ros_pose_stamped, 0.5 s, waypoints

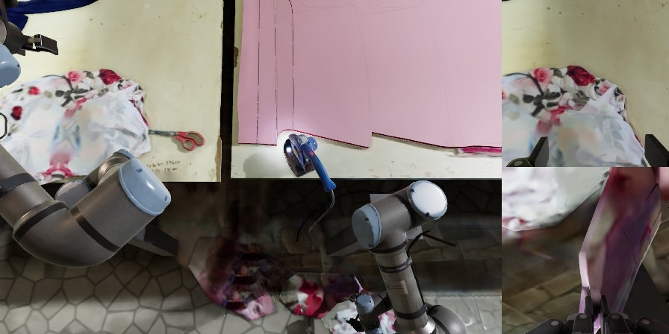R -261 -559 220, 54 -9 -84, 37 92 15, 9. L 369 572 1313, 47 1 -88, 1 -100 0, 87. Camera -243 -12 1979, 37 1 -93, 0 -100 -1
right_pose: {position: {x: -0.2605, y: -0.5586, z: 0.2201}, orientation: {x: 0.205, y: 0.936, z: 0.016, w: 0.284}}
right_gripper: {position: 0.0093}
left_pose: {position: {x: 0.3686, y: 0.5716, z: 1.3131}, orientation: {x: -0.970, y: -0.006, z: -0.241, w: 0.003}}
left_gripper: {position: 0.0872}

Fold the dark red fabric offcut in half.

right_pose: {position: {x: -0.2672, y: -0.5249, z: 0.2394}, orientation: {x: 0.147, y: 0.935, z: -0.001, w: 0.324}}
right_gripper: {position: 0.0004}
